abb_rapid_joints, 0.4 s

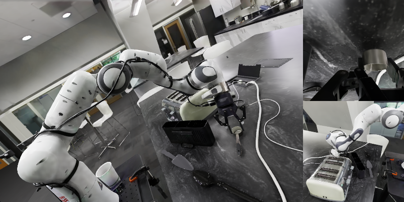R joints 10 59 -5 -72 -25 107 142, 651 -42 34, -29 -50 -82, 83 -55 3, 42. Camera 326 -534 512, 12 95 -30, 84 -26 -48
MoveAbsJ [9.9,59.3,-5.2,-71.8,-24.7,106.6,141.5], vmax, fine, tool0;
g_MoveTo 41.9;

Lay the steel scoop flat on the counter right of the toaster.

MoveAbsJ [10.1,61.8,-5.0,-68.7,-25.0,106.0,140.5], vmax, fine, tool0;
g_MoveTo 1.8;
